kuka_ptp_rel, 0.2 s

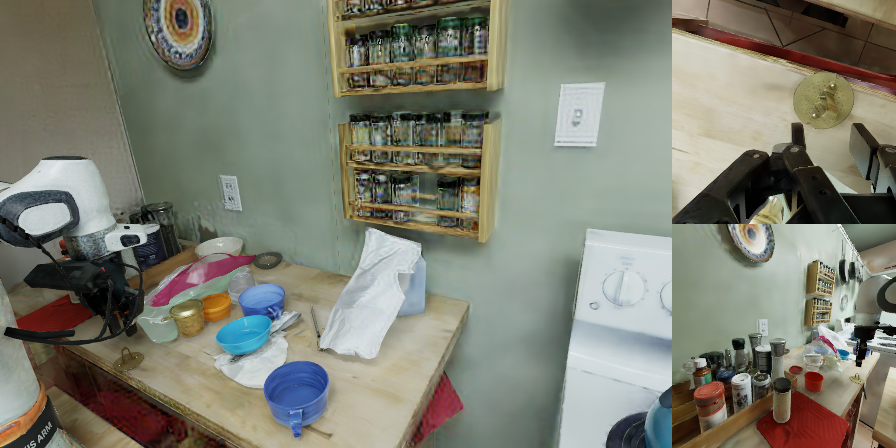R joints -9 -36 56 -174 50 141 -18, 241 142 83, 1 -1 -100, -27 96 -1, 37. Camera -82 -608 527, 78 52 -35, 53 -84 -8

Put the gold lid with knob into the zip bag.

PTP_REL {A1 -0.23, A2 -0.23, A3 0.93, A4 0.21, A5 0.66, A6 -0.25, A7 0.13}
